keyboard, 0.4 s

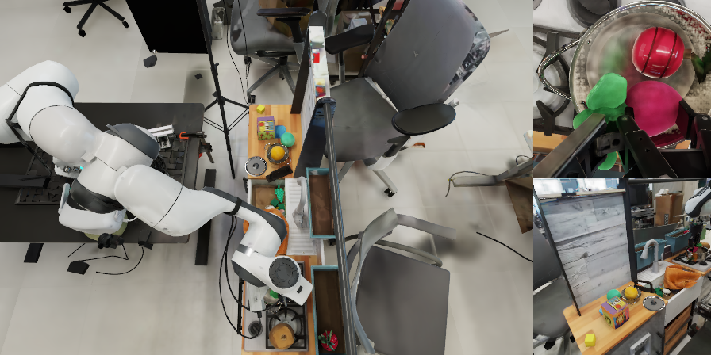R 44 1005 52, 1 100 0, -17 0 98, 43. Camera 1096, 0 92 40, 100 0 0

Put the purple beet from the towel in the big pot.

> f11 s1 x40
